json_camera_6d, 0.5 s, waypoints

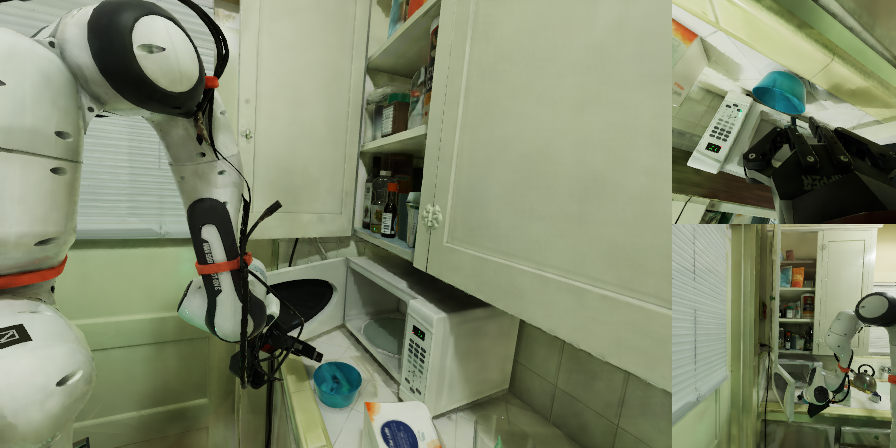R -54 332 688, 72 55 41, -60 20 78, 30. Camera 503, 7 -99 -13
{"arm": {"position": [-0.054, 0.332, 0.688], "rotation": [-0.349, 0.809, -0.473, -0.596, 0.197, 0.778], "gripper": 0.030}}

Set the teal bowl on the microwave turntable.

{"arm": {"position": [-0.060, 0.338, 0.696], "rotation": [-0.343, 0.804, -0.485, -0.609, 0.203, 0.767], "gripper": 0.030}}
